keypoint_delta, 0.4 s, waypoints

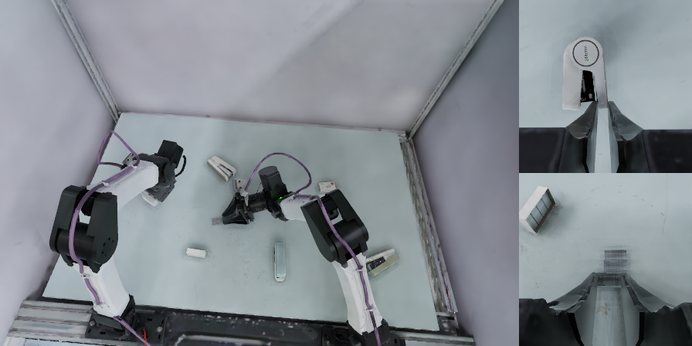R -85 907 418, -95 22 -20, -19 5 98, 23. L -295 883 484, -46 84 29, 48 -4 88, 8. Camera 938, 2 84 54, 100 -2 0

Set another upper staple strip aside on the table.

R534441509504553569524555523 L515477480539509512537508535
